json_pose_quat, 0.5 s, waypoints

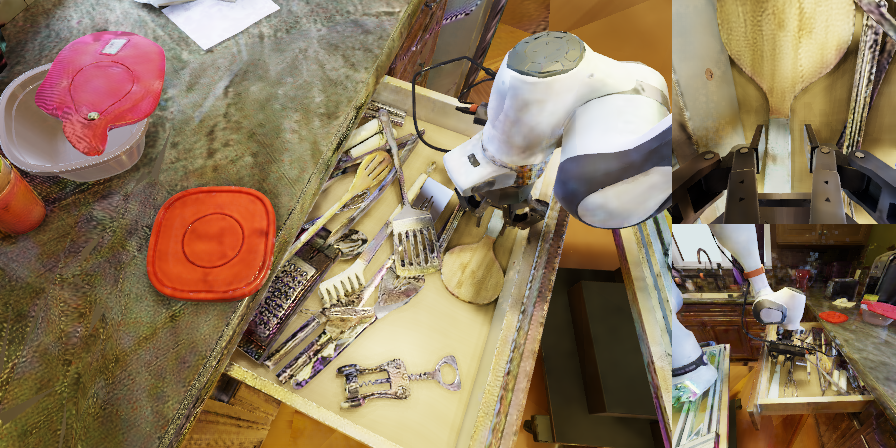R 350 -52 -130, -17 5 -98, 89 -42 -17, 37. Camera 593 288 514, 3 -45 -89, -100 -7 0
{"arm": {"position": [0.350, -0.052, -0.130], "rotation": [0.065, -0.842, -0.532, 0.058], "gripper": 0.037}}

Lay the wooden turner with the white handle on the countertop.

{"arm": {"position": [0.345, -0.049, -0.156], "rotation": [0.049, -0.841, -0.538, 0.038]}}
